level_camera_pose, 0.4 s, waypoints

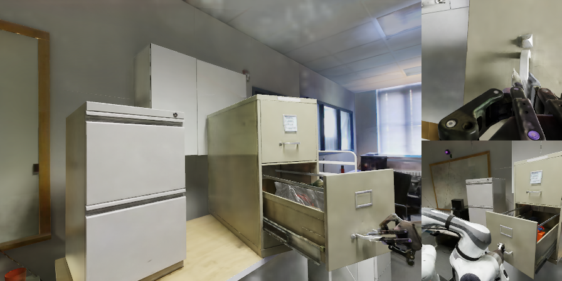R 535 316 690, -68 32 65, -14 -94 32, 12. Camera 536, 0 -2 100, 100 2 0
R634579423432532565486406532012

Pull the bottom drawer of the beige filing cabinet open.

R635577417431531565488406531000
